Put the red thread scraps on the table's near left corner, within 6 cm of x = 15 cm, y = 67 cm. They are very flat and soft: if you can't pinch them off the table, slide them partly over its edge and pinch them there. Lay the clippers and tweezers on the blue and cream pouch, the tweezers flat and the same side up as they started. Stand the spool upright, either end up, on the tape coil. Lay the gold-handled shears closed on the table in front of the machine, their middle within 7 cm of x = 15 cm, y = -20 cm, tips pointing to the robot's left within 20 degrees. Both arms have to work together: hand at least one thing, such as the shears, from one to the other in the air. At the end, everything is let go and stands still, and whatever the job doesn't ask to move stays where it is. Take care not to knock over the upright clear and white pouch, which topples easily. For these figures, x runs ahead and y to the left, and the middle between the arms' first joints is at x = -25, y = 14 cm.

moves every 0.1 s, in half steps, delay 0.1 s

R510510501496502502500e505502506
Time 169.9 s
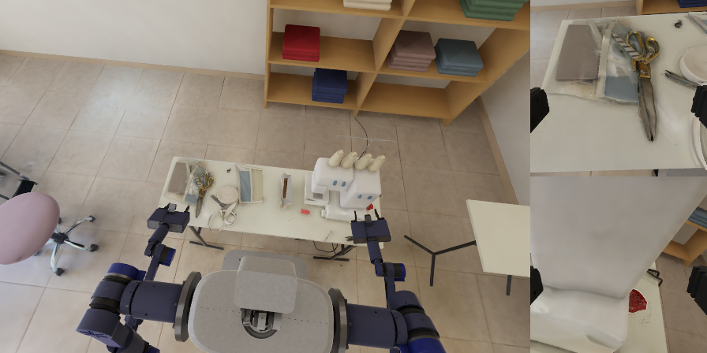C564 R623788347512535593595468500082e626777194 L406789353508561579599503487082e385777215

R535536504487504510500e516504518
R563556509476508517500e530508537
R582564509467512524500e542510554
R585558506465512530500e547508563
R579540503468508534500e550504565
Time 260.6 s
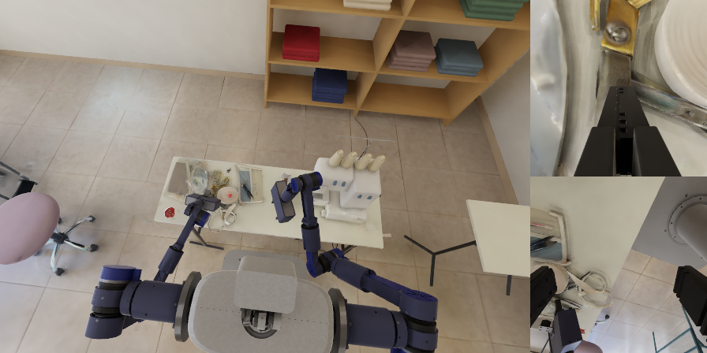C564 R516773341481598502523507403067e556760282 L434825377512585551597500476000e399787259

L499504494
L500504496
L498492496
L498480496
L496474500
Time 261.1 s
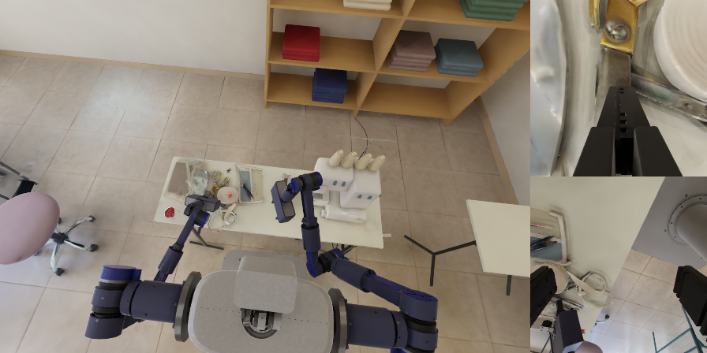C564 R516773341481598502523507403067e556760282 L434825375512586549597500476000e399787259

L498480502
L498480500
L494476499
L494474499
L494472499
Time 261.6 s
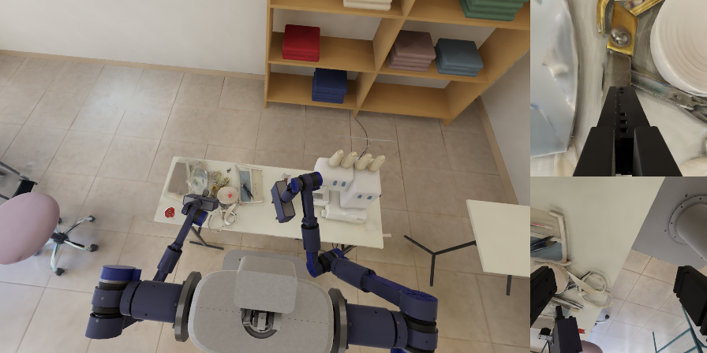C564 R516773341481598502523507403067e556760282 L433819374512586549597499477000e399787261

L494472499
L494472499
L494476499
L498486500
hold
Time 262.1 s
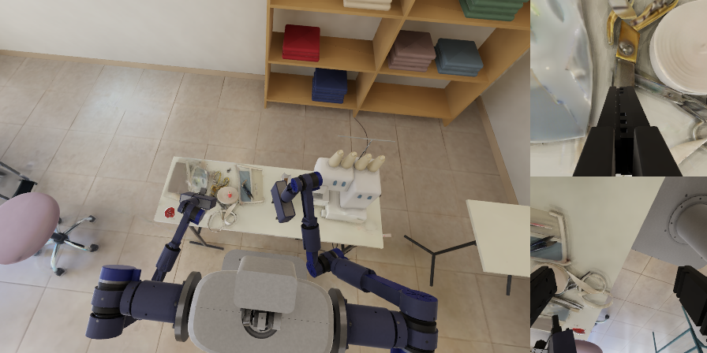C564 R516773341481598502523507403067e556760282 L431813374512586549597499477000e398787262

hold
hold
L503508510508504497531
L506514517513506494531
L506514515513506494521
L506512513512506497500
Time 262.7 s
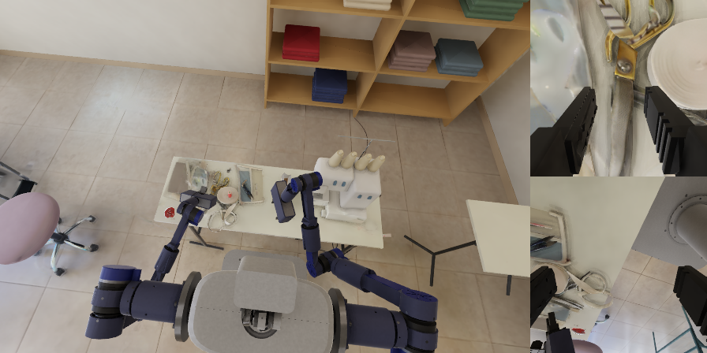C564 R516773341481598502523507403067e556760282 L433813378517581556596498473031e396787260

L505512511512506497500
L505512511512506497500
L505510509510504497500
L505508509508504497500
L503508510506504497500
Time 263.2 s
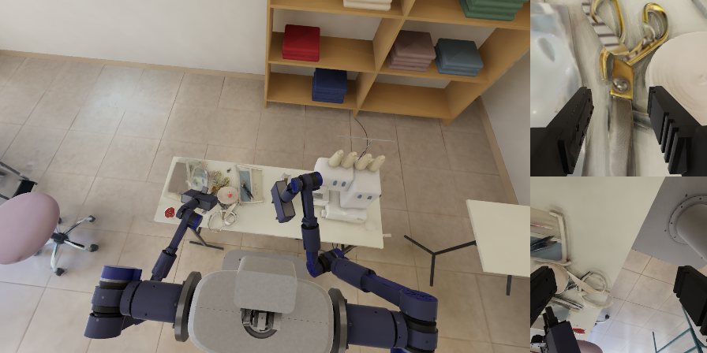C564 R516773341481598502523507403067e556760282 L434816381522575563595498468031e394787255

L503508510508504497500
L503506506506502499500
L502506504504502500500
L503504506506502497500
L500504504
